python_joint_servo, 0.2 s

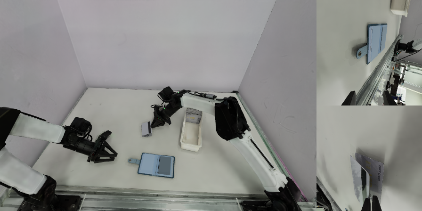R joints 40 152 132 -47 -35 38, 389 51 37, -12 65 -75, 11 -75 -66, 1. L joints -12 85 25 -13 61 -20, 179 211 65, -6 -88 -47, -2 -47 88, 34. Camera -183 19 664, 76 0 -65, 2 -100 2
right.servo_j([0.698, 2.650, 2.298, -0.821, -0.611, 0.671])
right.gripper.move(0.001)
left.servo_j([-0.210, 1.476, 0.430, -0.220, 1.060, -0.358])
left.gripper.move(0.034)

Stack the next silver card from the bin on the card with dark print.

right.servo_j([0.703, 2.662, 2.263, -0.758, -0.605, 0.676])
right.gripper.move(0.000)
